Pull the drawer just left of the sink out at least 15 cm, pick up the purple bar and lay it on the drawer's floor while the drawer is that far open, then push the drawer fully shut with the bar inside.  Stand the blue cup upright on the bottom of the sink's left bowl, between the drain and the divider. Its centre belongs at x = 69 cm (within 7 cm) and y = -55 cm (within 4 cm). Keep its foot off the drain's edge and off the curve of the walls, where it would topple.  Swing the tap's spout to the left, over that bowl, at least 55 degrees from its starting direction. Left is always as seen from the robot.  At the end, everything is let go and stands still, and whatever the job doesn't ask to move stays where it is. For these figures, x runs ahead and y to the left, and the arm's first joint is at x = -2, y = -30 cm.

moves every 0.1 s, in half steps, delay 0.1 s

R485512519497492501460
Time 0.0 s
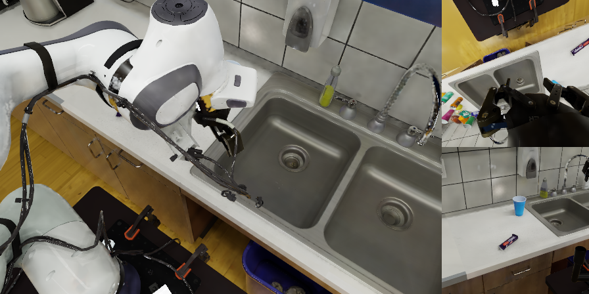C556 R500646354514598513441498581087e406565262

R470524538497482501460
R453536556496474503460
R446542568496470503462
R446546573496468503471
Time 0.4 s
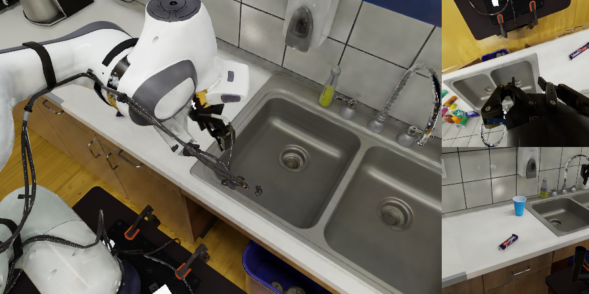C556 R496649358513599511435500576060e408563263

R445546575496468503481
R446546575495468504490
R446544575497468505500
R446544575497468505500
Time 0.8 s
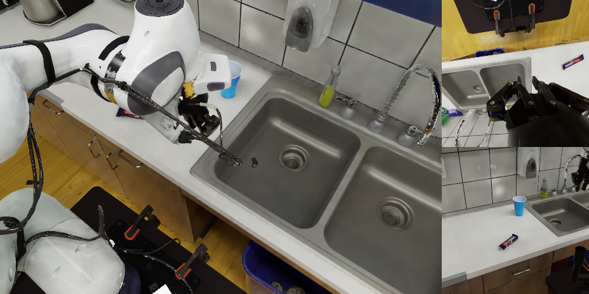C556 R487656368510599510424502565036e414560266

R448540576497466505500
R446540575495468504500
R445538577496468503500
R442540575496470503500
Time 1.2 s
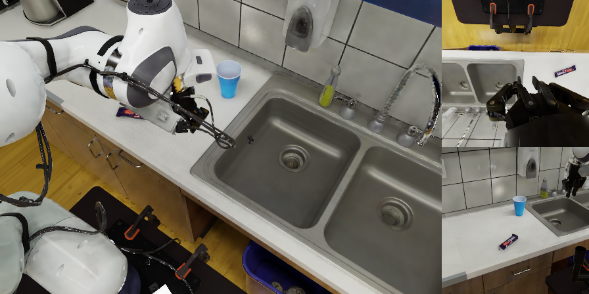C556 R479663377508599508415502553036e420557272

R439542572497470501500
R437544568497470498500
R434544564497472498500
R433546559496472495500
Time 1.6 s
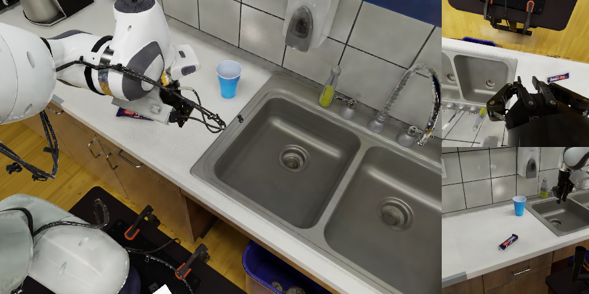C556 R470670385508599506408505540036e424555280

R434546557495474493500
R432546552494474490500
R434546548496476486500
R432548544497478485500
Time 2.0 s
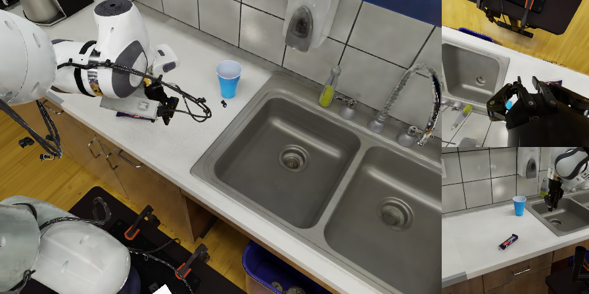C556 R459677392510599505404508526036e426554288

R432548540498480483500
R429548536496482482500
R429548534497482480500
R427548533497484480500
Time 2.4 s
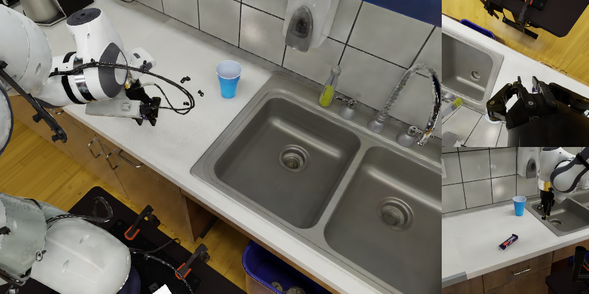C556 R448685395518598504403517515036e427554295

R423550531500484479500
R423550528500486479500
R422550525500486479500
R423550523500486479500
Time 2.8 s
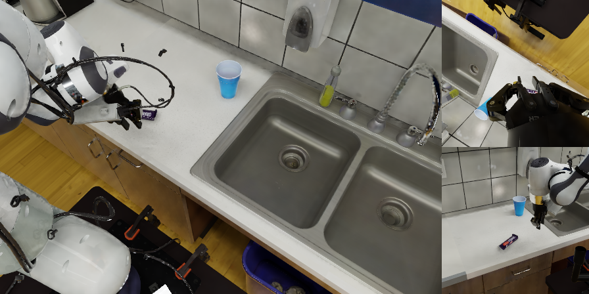C556 R437692397529596504404529506036e428555304

R422550521501488478500
R423550519499488477500
R423548519498490476500
R423550519498490474500
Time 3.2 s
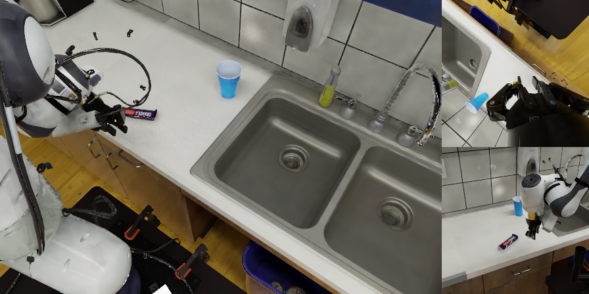C556 R425700398538592507408539498036e430557315

R424552522498490474500
R426556523499488472500
R427562524498486471500
R434568525499486469500
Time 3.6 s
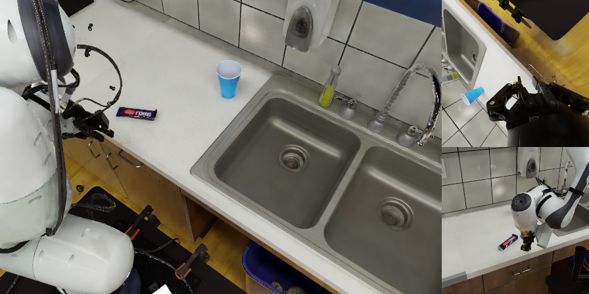C556 R413707399549586509414550491036e430562329

R437574527498484467500
R446582527500484463500
R454588529499482461500
R465594531500480459500
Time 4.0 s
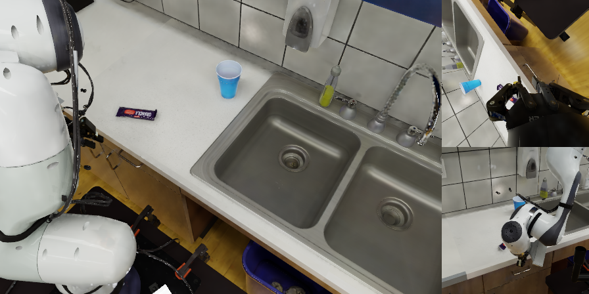C556 R404717400561578514424563483036e424573344

R475598532501480457500
R489600533501480457500
R496600532500478454500
R502598533500478454500
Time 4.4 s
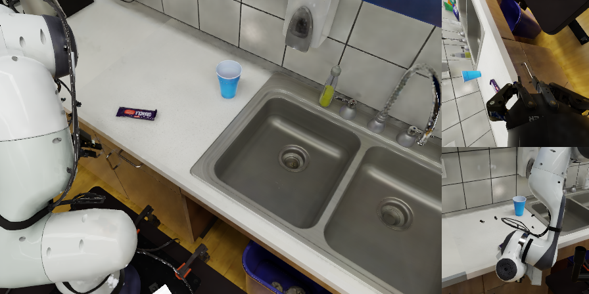C556 R400730401574564520441576474036e413589356

R504596534502478455500
R509592537502478455500
R515590538501478457500
R527576542501482466500
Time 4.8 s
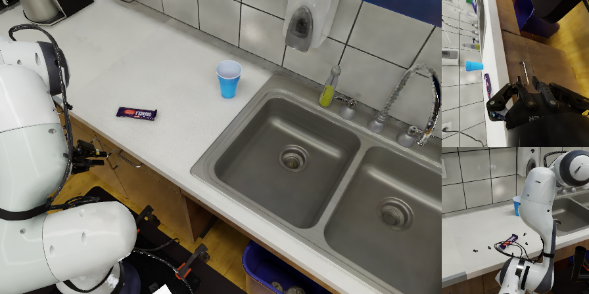C556 R402745403583548528461586467036e402607362

R535562545501486473500
R530534540501490482500
R532518541501494489500
R530506537502496492500
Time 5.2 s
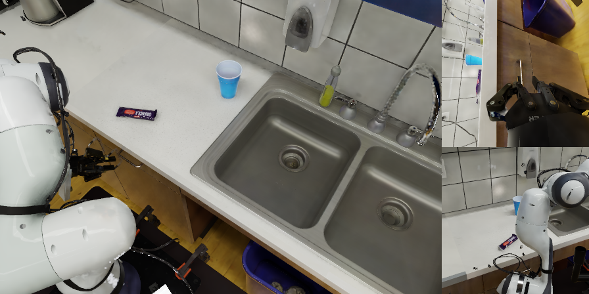C556 R407755406586539533473590465036e397620364

R529502534501496494500
R522500526
R521504523
R518506521
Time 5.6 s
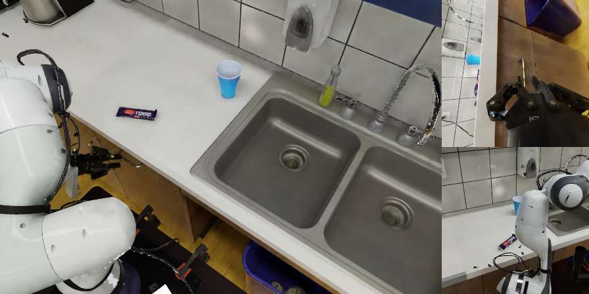C556 R411756409587536534475591466036e397622364

R518508521
R519510520
R519510520
R519512520
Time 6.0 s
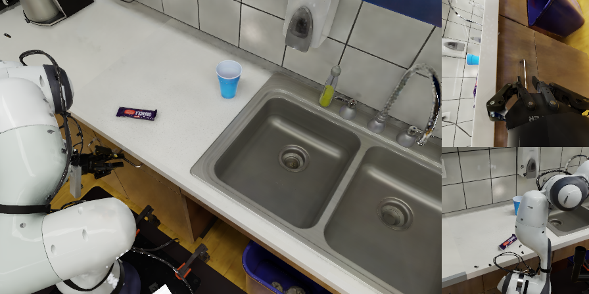C556 R413757410587535534476591466036e398623365

R514510519
R509508517
R505506516
R501504514499496502464
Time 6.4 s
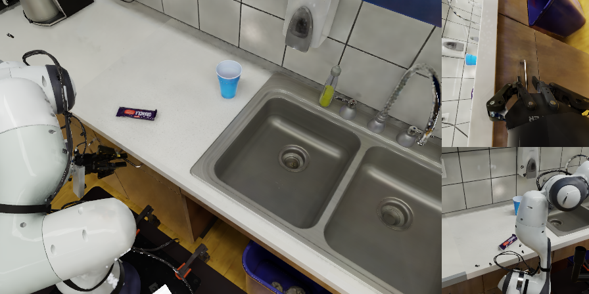C556 R415757411587535534476591466036e399623365

R502504513499498502464
R502502508499498502467
R503502504499500502477
R502500501500500500487
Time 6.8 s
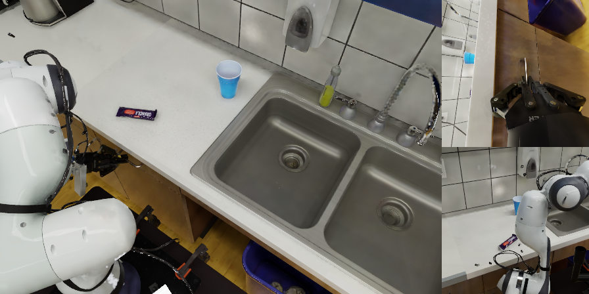C556 R416758412586536535476591466011e399623365

R502498501500500500491
R502498501500500500491
R502498501500500500491
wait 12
R485498478
R468498455
R451498432
R436498409
R423498391
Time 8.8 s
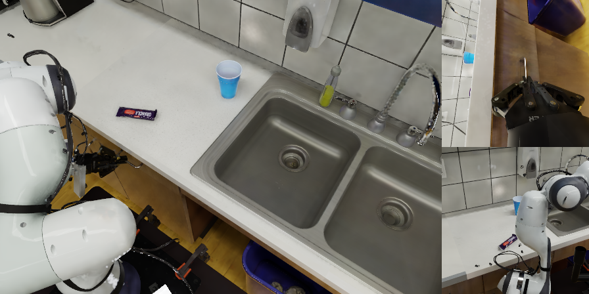C556 R414758410586536536476591465009e398623365

R417498383
R418498381
R419498386
R440498414
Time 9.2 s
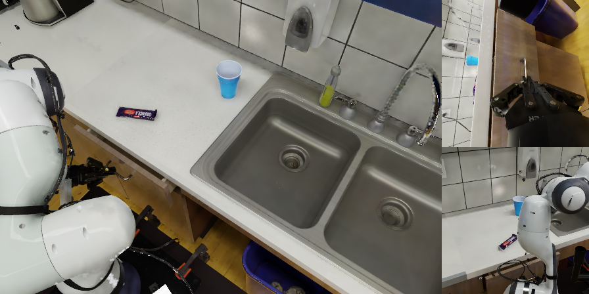C556 R406758398586536536476591465009e393623362

R446498424
R453498433
R455498436
R462498445
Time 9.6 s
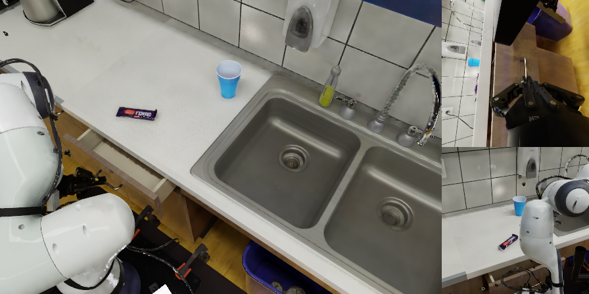C556 R400758389586536536477591465009e389623360

R461498446
R463498447
R464498450
R465498451
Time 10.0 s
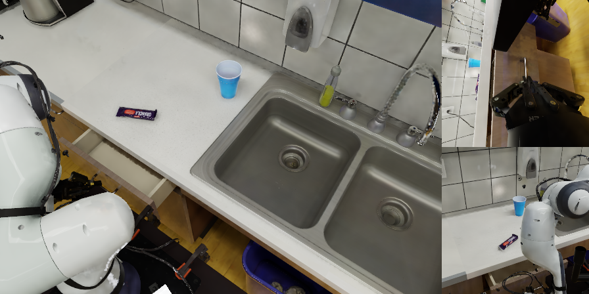C556 R397758385586536536477591465009e387624358

R466498454
R468498455
R468498455
R469498457
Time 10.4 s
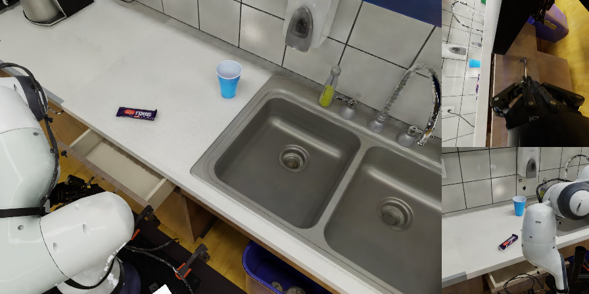C556 R395758382586536536477590464009e386624357

R473498462
R476498466
R478498469
R481498473
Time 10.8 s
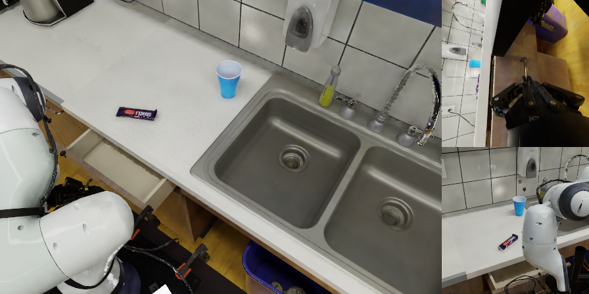C556 R393758380586536536477590464009e385624357

R481498473
R481498473
R481498473
R481498473
R476498468
R475498463
R471498458
R469498457
R472498459
R474498465
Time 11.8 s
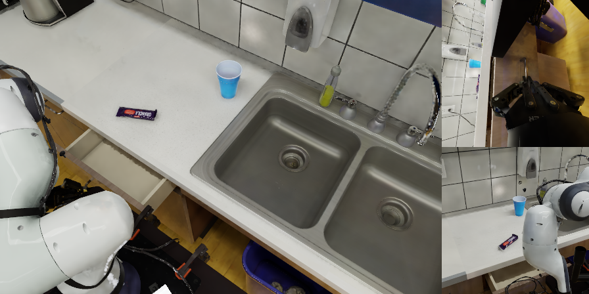C556 R392758379586537536477590464009e384624356

R478498469
R481498473
R481498473
R481498473
R481498476
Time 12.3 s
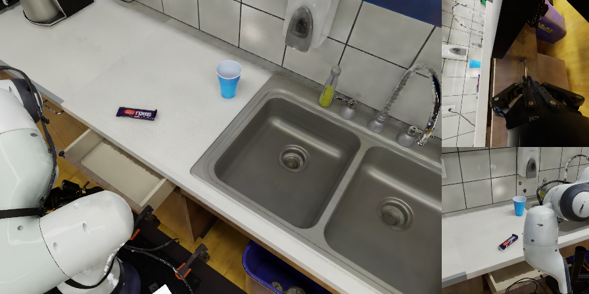C556 R392758378586537536477590464009e383624356

R484498480
R486498483
R490498485
R492498489
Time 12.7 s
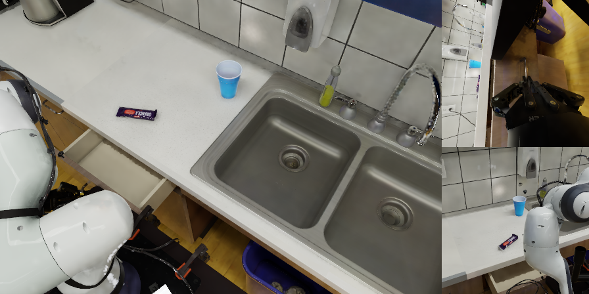C556 R390758376586537536477590464009e383625355

R493498492
R493498492
R493498492
R493498492503504499527
R493498492503504499527
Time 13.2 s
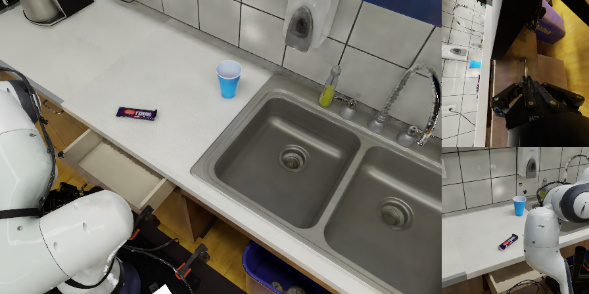C556 R390758376586537536476590464009e383625355

R493498492503504499526
R503494495501502498517
R512490500502502497508
R514490503
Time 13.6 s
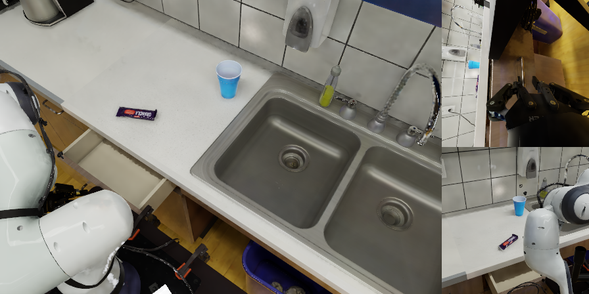C556 R388759374586538535475590465036e382626355

R512492502
R510494503
R508496502
R505498503
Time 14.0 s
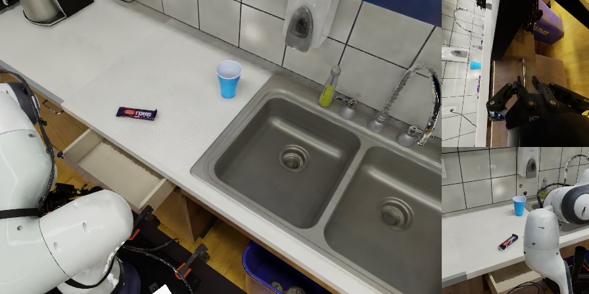C556 R389758375586536535476591466036e382626355

R503498502
hold
R480488491
R458478481
R444450478503510506500
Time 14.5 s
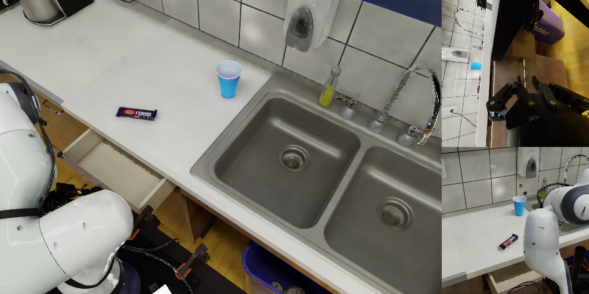C556 R389758374587536535476591466036e382625355

R435424482510518510500
R450406495518528517500
R468398508521534521500
R490396513521538523500
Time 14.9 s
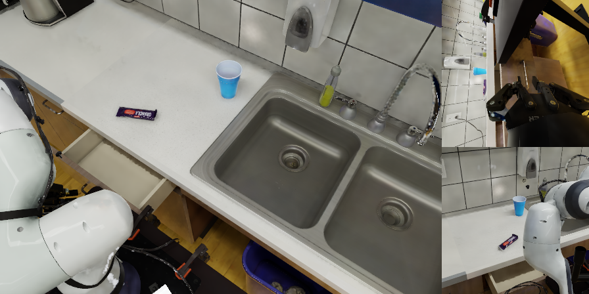C556 R382750371588539527468591473036e382620354

R507398513520540525500
R515402511522542526500
R514406508523542529500
R511412509523540529500
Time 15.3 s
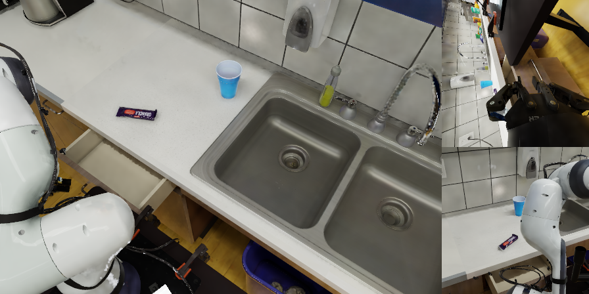C556 R381736374588545513456589492036e389607354

R511414509523538529500
R513420514523538529500
R515424518525538530500
R519430524525538530539
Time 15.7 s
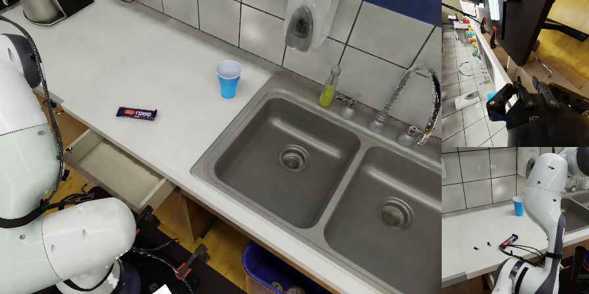C556 R383724376584555499446583513036e398594353

R521436528526538528539
R524442534526540528536
R524448539526540528527
R528456545526540528518
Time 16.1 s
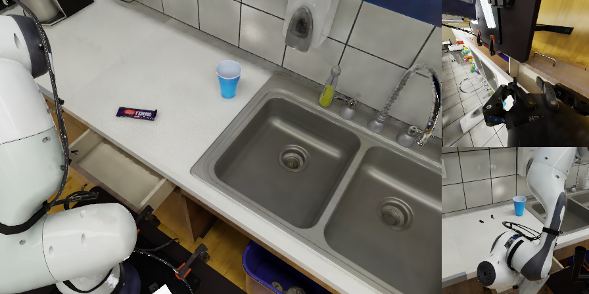C556 R386716381575565489442574535062e408584350

R529460551526538528509
R532468557526538528500
R535474561526538528500
R539478565525540525500
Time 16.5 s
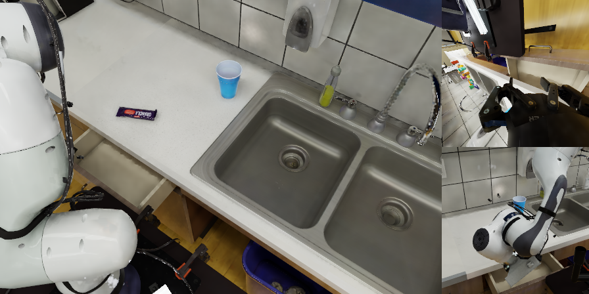C556 R391711389563575482443561555075e416577347

R540482568525540525500
R538482572525540525500
R537484573527538526500
R537482573527538526500
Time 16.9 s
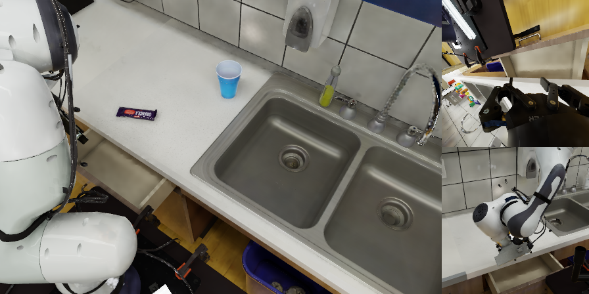C556 R398709400550584479451547573075e423573345

R537482573527538526500
R538480572526540524500
R538480572526540524500
R537482573526540524500
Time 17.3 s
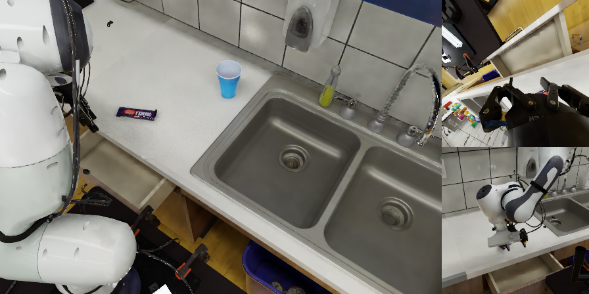C556 R404707411534592480464533587075e429571343

R536482575526540524500
R535482577526540524500
R535480577526538524500
R522482558518526517500
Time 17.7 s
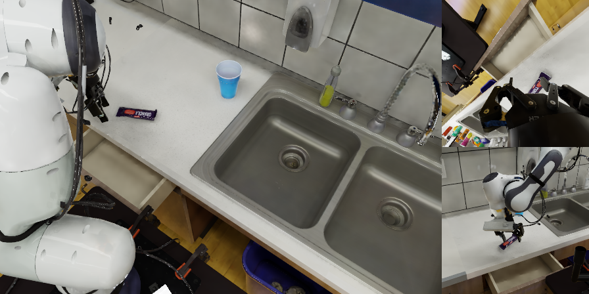C556 R411706422519597485481519596075e434570342

R520482555517524514500
R515484552517522514500
R513484551517522514500
R512486541513516510500
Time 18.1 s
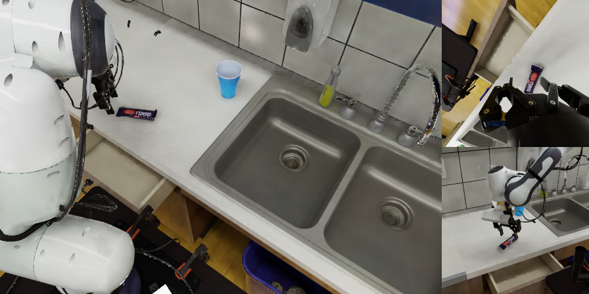C556 R415704429509599490495510599075e437570342

R512486536511514509500
R508488534511512509500
R507488533510510508500
R508490532510510506500
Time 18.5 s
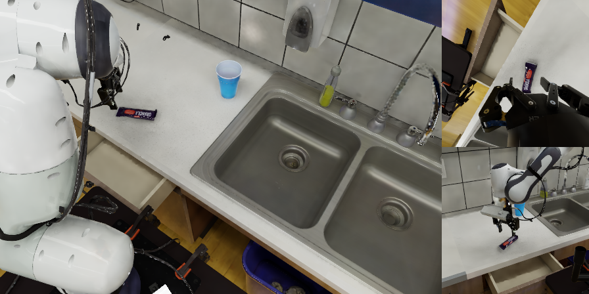C556 R417704433504600494503506600075e439570342

R506490531510508506500
R504492530510508506500
R505492528508508507500
R504494525506506506500
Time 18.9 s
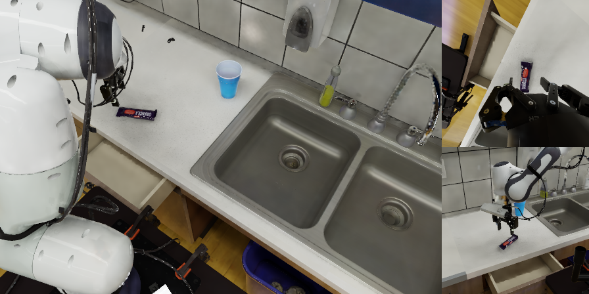C556 R419703436502600497508503600075e440570342

R502494522505502503500
R499496518
R496496516
R494498515
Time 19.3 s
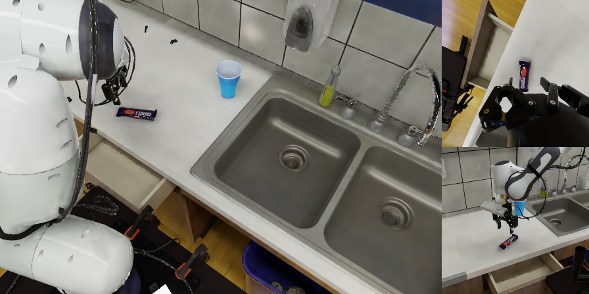C556 R420702437500600498510502599075e440570342

R494498515
R496498511
R495500509
R497500505
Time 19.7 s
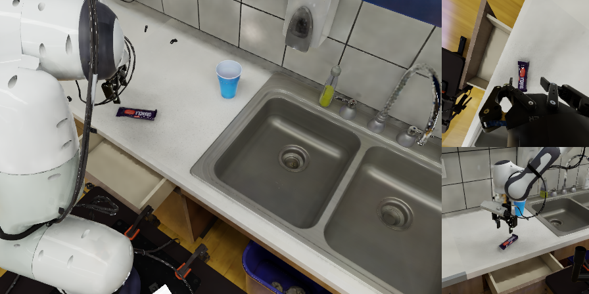C556 R419702438500600500510500599075e440570342

R496502503
R496502503
R497504501
hold
